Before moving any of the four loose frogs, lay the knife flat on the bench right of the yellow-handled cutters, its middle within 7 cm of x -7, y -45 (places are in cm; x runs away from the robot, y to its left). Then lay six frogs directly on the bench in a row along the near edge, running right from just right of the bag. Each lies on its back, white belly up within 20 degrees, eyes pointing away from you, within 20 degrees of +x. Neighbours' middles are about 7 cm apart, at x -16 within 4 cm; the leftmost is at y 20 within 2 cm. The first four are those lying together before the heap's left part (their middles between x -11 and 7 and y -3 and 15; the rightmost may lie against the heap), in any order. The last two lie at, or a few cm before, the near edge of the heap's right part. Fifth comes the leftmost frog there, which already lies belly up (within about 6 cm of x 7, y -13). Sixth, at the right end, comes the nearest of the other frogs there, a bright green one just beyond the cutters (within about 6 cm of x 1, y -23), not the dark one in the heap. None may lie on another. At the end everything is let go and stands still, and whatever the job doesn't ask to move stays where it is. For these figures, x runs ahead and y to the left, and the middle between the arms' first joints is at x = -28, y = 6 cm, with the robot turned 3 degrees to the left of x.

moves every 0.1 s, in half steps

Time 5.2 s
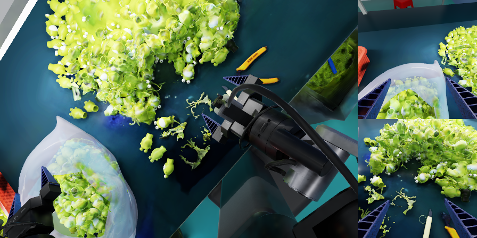C602 R487664249429558540551502586104e590599191 L380632198445557560573499568103e455630123

R509508495485498497488
R519516492469496492488
R529520494451492486469
R535526489436492481475
R540528497434492472460
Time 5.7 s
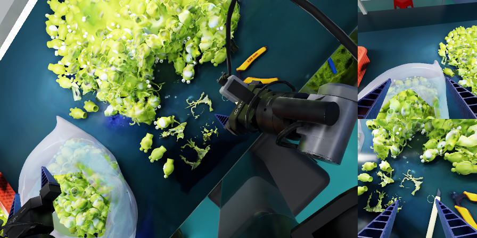C602 R494671244436577506549534580064e595597217 L380632198445557560573499568103e455630123

R540530497433494468472
R538532504462504453479
R538536507490510440492
R523526493508510438500
R516522497518510438500
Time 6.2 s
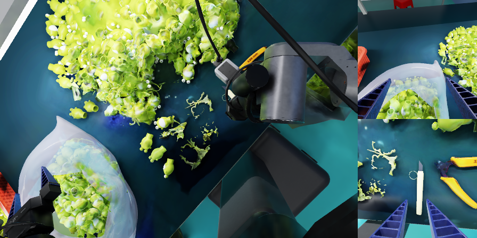C602 R505679244480598493572519567037e581601245 L380632198445557560573499568103e455630123

R502512493515506453500
R500510497511502467500
R503506500505502485500e460504527
Re488490520
hold
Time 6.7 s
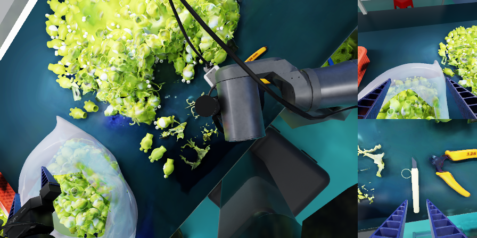C602 R506681243500600500576500565037e566608251 L380632198445557560573499568103e455630123

hold
hold
hold
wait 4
R497506500
R497510500
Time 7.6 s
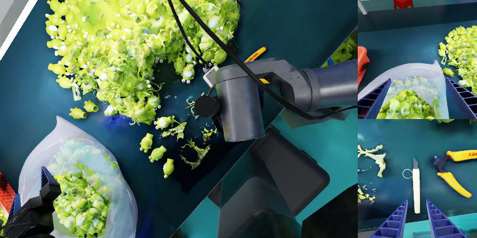C602 R505682243499600500576501565037e566608252 L380632198445557560573499568103e455630123

R501510502
R501512502502502499500e495484522
R501514502e494482524
R503510503
R503512500
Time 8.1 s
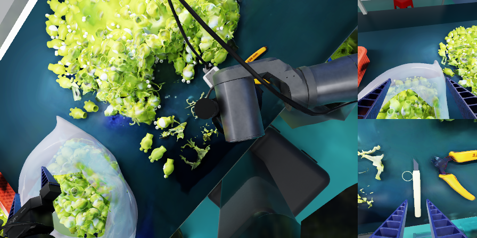C602 R505684243500600500576500565037e565607254 L380632198445557560573499568103e455630123

R501514502
R503512500e498492510
R503512500e498490513
R503512503
R501510502
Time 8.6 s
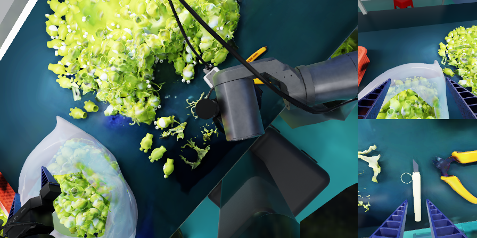C602 R505687243500600500576500565037e565606255 L380632198445557560573499568103e455630123

R501510502
R501510502
R501510502
R503510500
R503510500e498494507
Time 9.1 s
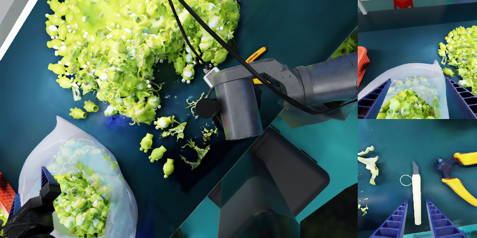C602 R505688243500600500576500565037e565606255 L380632198445557560573499568103e455630123

R500500500
hold
R501498502
R503500500
hold
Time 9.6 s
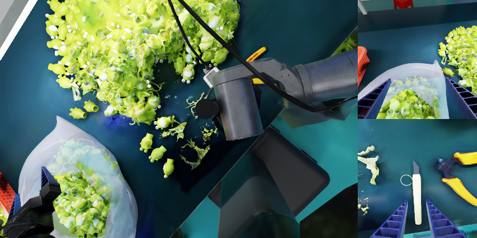C602 R505688243500600500576500565036e564605256 L380632198445557560573499568103e454630123

hold
hold
R500498500500500500484 L504504499497496487500
R500498500500500500484 L510506499495494475500
R500498500500500500478 L515506503492488460491e416476535
R500500500500500500486 L520510499486480446491e396464544
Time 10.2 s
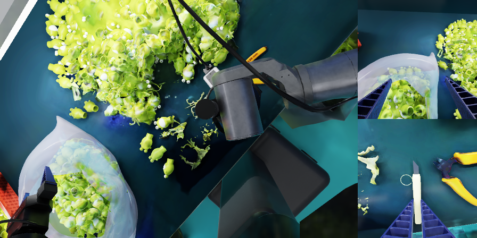C602 R505688243500600500576500565013e565604257 L383635198456572553566485574098e443626127

R504472507500500500493 L528514499480478443488
R505444515 L541520502478474440492
R529436552 L561542485465470438489e342372448
R551442581e557402536 L578552483461464436492e387388491
R574468605 L578552486470448449490e445438513
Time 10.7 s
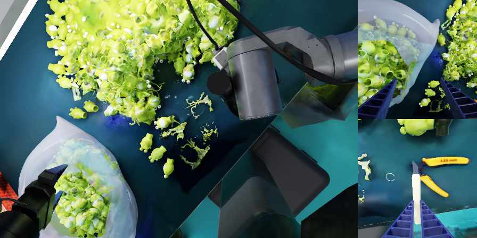C602 R513676255499600500576501566012e572591262 L398642198490595528530476592081e413606123

R580490608 L571546494481438466493
R591502612 L581546496489432475490
R591502612 L585546498493426480493e515520503
R590500615 L592550497493426482490
R592500616 L597552499493428485493
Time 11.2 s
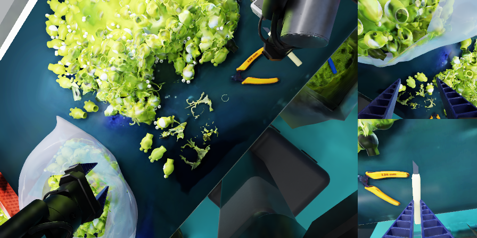C602 R533675282499600499575501566012e581571263 L419654197496599516459484590066e416609126

R585520606e511502491 L601554498493432485491e526528512
R579538595e502536490 L597554496491434487494e527526513
R548550553 L598554498491436489492
R521550527 L601552498492440491494
R505542506 L595550495492444491493e538528520
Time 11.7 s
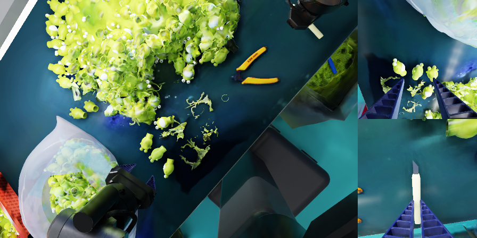C602 R546685297500600500576500565012e581577261 L443668197499600507413496549054e425617130

R504530505 L587546494492446494495e535524520
R501514504501500502529 L564536498493462495495
R500506503500500500529 L548526498495476497500
R501500502500500500520 L520514496497486500500
L510504497e490494503
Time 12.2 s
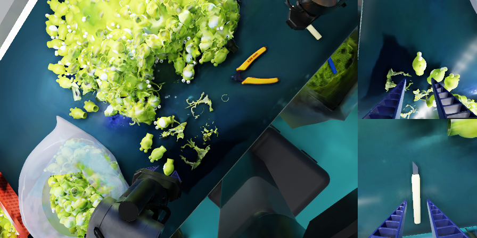C602 R546687298500600500576500565040e580580261 L455674196501600503403500524048e432622133

Le483490502
hold
hold
hold
R498478501 L499520498
R497456503 L495540497
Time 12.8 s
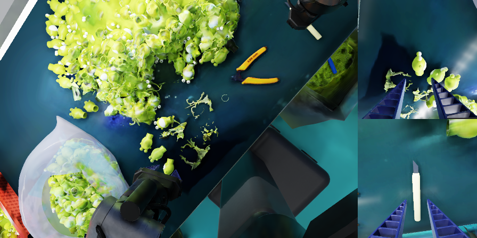C602 R546685298499600500576500565040e581577261 L455677197501600504403500524048e430621133

R479428497498494504500 L492550491e481490487
R463412487498490510500 L496548493e481488493
R428430472497478524500 L495538497
R406458454495468534500 L499528498
R402472447495466534500 L499514498500500500468
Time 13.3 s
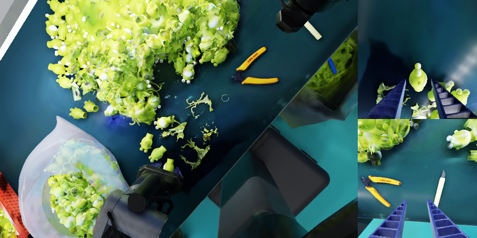C602 R530669291481598495561516577040e584567261 L454686196501600504403500524042e428619131

R403472451497468534500 L500504497499502498468e481488506
R426480463499478527500 L499500498500500500480e477484510
R451486474498486520500e510524487 L496500501500500503492
R477494485499494508500e505518490 L500500500500500500492
R493498495 L500500500500500500492
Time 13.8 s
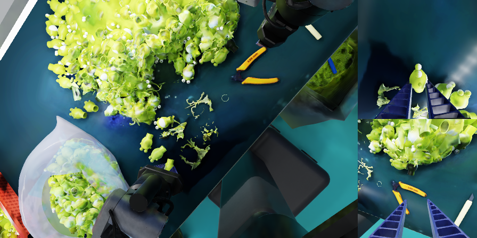C602 R516665284466593490546526585040e586571259 L454686196501600504403500525024e426618132

hold
hold
hold
hold
hold
R482496479494508508500 L497472503
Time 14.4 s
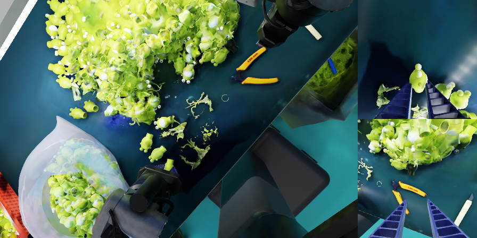C602 R515665284465593490546527584040e586572258 L454685196501600503403500525024e425617132

R462490456486518515500 L495442504
R439484423473528521500 L491420526506520492490
R422480406465536527500 L491412539510540481490e442444521
R416478396461536528500 L483424557522560473490e434436503
R416478393458536528500 L482440565532578467490
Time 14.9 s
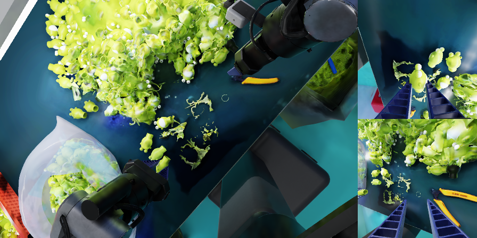C602 R497660263442579480558558557040e590580251 L454667204520597509420511559024e415608135

R415478391454534526500 L482450562538576467490
R416478390453530525500 L485452563541570471490
R448486436473516515500 L487470543527542482490
R447484435470514515500e493550467 L488480532518524487490
R426478413456522519500e485570449 L498480525521528487490
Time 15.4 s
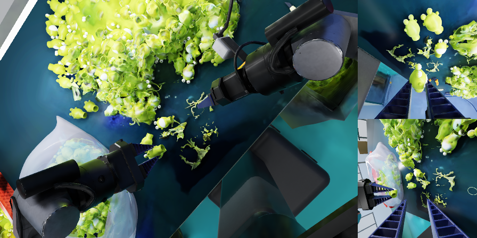C602 R480655241424558471555581519040e590593241 L452659214546587518459503591024e411603136

R415476391446522523500 L496486520515516493490
R416476398447520521500 L497496508
R436484423458514515500
R455488444469510510500
R478496477485506505500
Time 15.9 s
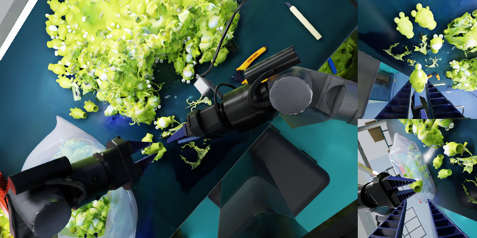C602 R464650221413535465543589481040e584608230 L451658216548585520462500593024e411603136

R493500492
hold
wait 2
R485510495
R467518486498500501500
R462518483
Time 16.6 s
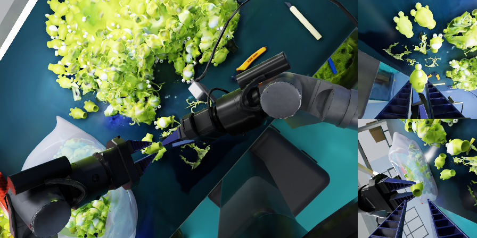C602 R459653219412533465542589480040e581611229 L451658216548585520462500593024e411603136

R466518485498498504500
R470514486
R474512488
R485506495500500500468
R496502498500500500468
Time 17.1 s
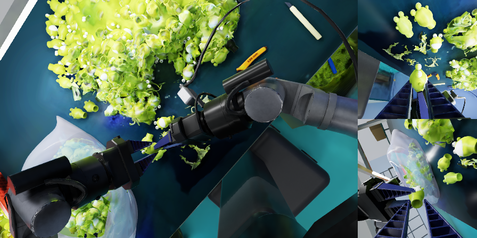C602 R453655217412532464540589480022e575615229 L451657216548585520462500593024e411603136

R502502499502500499480
R500500497500500500493
R500500497500500500493
R502500499500500500493
R502500499503500500490 L502500499500500500533
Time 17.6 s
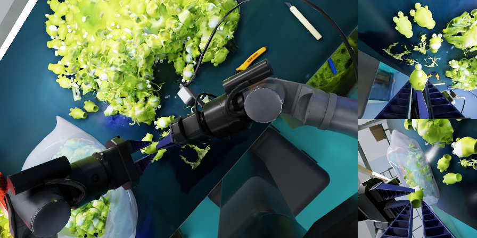C602 R453655217412532464541589480016e575615229 L451657216548585520462499593029e411603137

R502500499504498502490 L502500499500500500533
R500500500523492509490 L502502499497500505523
R500502500540486516490 L499502498495500510505
R498498501569476528490 L500500500495502515500
R498498501588468535490 L497502500493500519500
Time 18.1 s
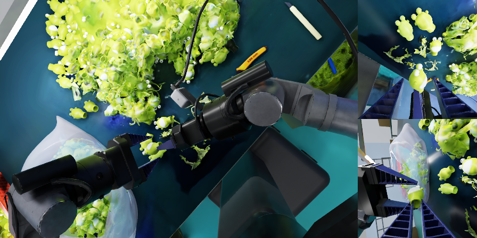C602 R453656216412532465526594522016e576615229 L451658216541590517462500592055e411601139

R500496500593464538490 L499500498493502522500
R500498500596464539490 L496500498490502525500
R500498500593466538490 L497500500491502523500
R500496497591466538490e508498488 L500500500493502519500
R502498499569476528490e507498489 L499500498496502514500
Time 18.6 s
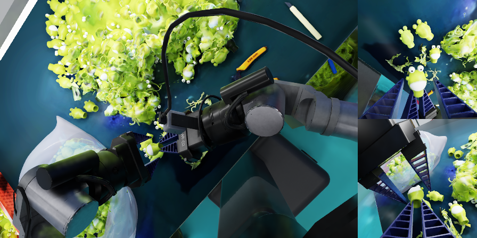C602 R453655217412532464481546587016e577614228 L451658215524597509462500593055e411598146

R500498500545484519490 L498500501498502510500
R500500500523492509490 L497500500497500505500
R500500500507498502490
hold
hold
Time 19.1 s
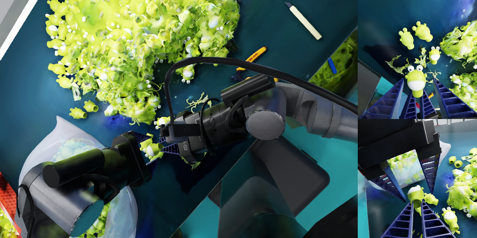C602 R453655217412532464474531592016e577614228 L450658216521598508462500593055e411597148

hold
L502500496501500502489
L503498495501500502489
L502500496500500500464
L499500498500500500470
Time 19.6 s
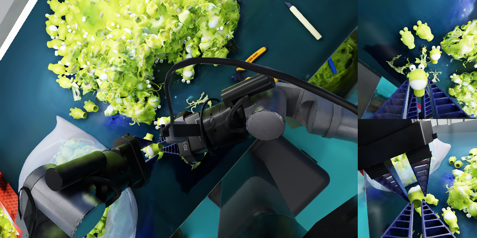C602 R453655217412532465474531592015e577614228 L451658215520598508462500593030e411598148

L499500498500500500482
R500500500500500500495 L499500498500500500490
R500500500500500500495 L499500498500500500490
R500500500500500500494 L499500498500500500490
R501500502500500500527
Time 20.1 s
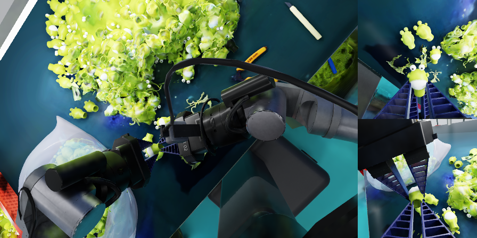C602 R453655216412532464474531592018e578613228 L451658215520598508463500593027e411597148

R503498500500500500527
R529488512500500500518 Le491486502
R554480523 Le491482502
R589468537489504493500 L498508476501516504490
R613454546478510487500 L504516449504534507490
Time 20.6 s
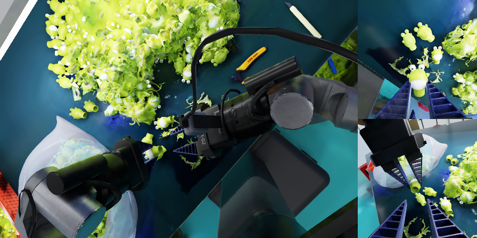C602 R467650222412532464477537590040e587605228 L451659212519598508470498595027e409596145

R596460541480510486500 L505528411505556512490
R570470530482508489500 L510534386506572513490
R534484515490504495500e513490473 L511538372505580515490
R511498507e499514472 L513536370502582514490
L514538369500582513490
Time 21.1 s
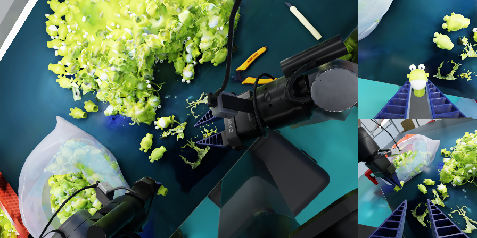C602 R479645227413534465483547587040e595597223 L451668183508600503538494592027e406595130

L513538368499582511490
L518558389495562507490
Re494514484 L523574417495540504490e520530456
Re493518480 L520566449496518501490e522534468
L518550472
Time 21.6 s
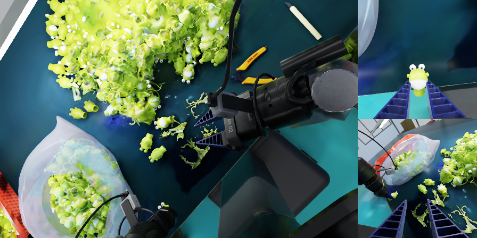C602 R479645227413534465483547587040e594599221 L454682163502600500572499570027e408598119

L508536491
L506528492
L503516495499500498522
Re490518479 L503510495500500497522
Re492516481 L503504495500500497514
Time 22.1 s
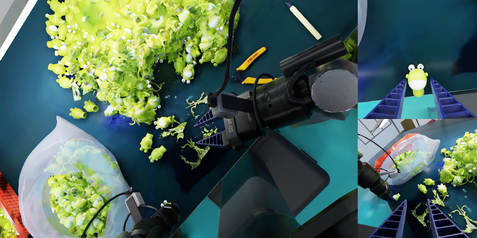C602 R479645227413534465483547587040e593600219 L455687163503600500572498570046e409600118

L502502493
L502502496
L502502496
L502502496
hold
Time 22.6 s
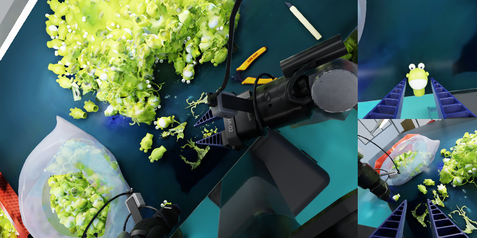C602 R478645227413534465483547587040e593600219 L456687163503600500572498570047e409600118

hold
hold
hold
L498470501
L495440504
L484428537501474502500
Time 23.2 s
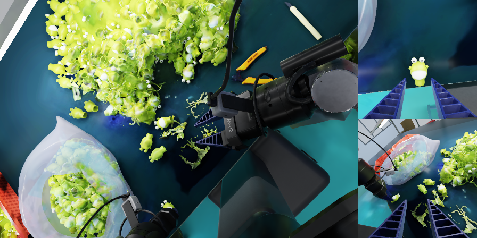C602 R479645227413534465483547587040e593601219 L455680163504600498568499573047e408598120

L478432561501446502500
L472462590503420503500
L468490601501402502500
L468502604500394500500
L467504602498392501500
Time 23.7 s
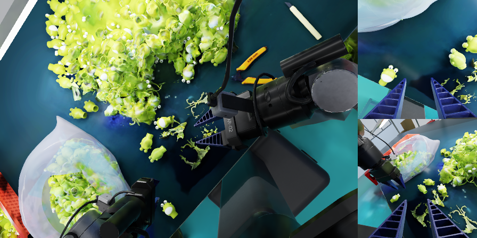C602 R479645227413534465483547587040e593601219 L448673185502600501493499600047e410601129

L468504604500394500500
L468502604500394500500
L468502601500396500500
L470502600502398499500
L476502576502422499500
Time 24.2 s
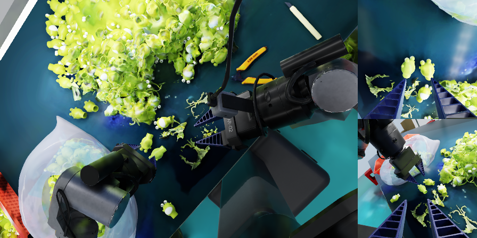C602 R479645227413534465483547587040e593601219 L440674211501600503415499553047e418608144

L483502554500444497500
L491502526499472498500e500490521
L497500508500494500500e491486508
hold
hold
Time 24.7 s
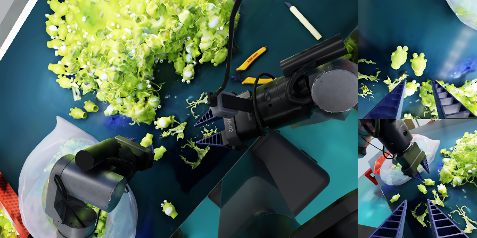C602 R479645227413534465483547587040e593601219 L438675216501600503407500537047e420608148

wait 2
L499520498
L496540495500504500500
L497552490
L498550494
L500540497
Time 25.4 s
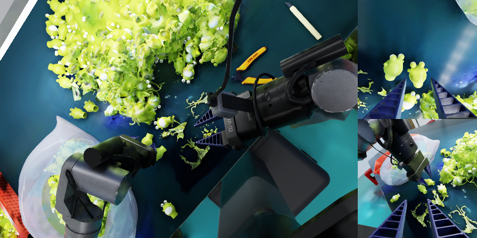C602 R479645227413534465483547587040e593601219 L437684215501600503408500539047e421610147

L502530499
L502514499500500500469
L503504497500500500469
L502500499500500500481
L499500498500500500491
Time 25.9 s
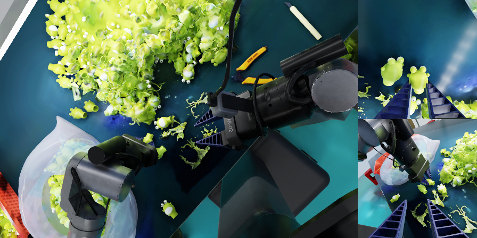C602 R479645227413534465483547587040e593601219 L438687215501600503408500539025e422611146

L499500498500500500491
L499500498500500500491
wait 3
R492502497 L505476496
R484506493 L509452492
R473508487 L520424496503512495490
R466510485 L529408497507524489490
R459514483 L531418505517550477490
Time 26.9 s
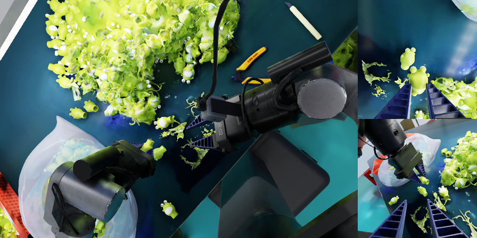C602 R473647225413534465483547587040e590604220 L443671213509599505415505552025e418607145

R455516481e469536500 L533436511525572468490
R457514481e469534498 L527446513531570468490
R463512482 L531448515535568470490
R474508488 L523462512529550478490
R482506492 L513474510521530485490
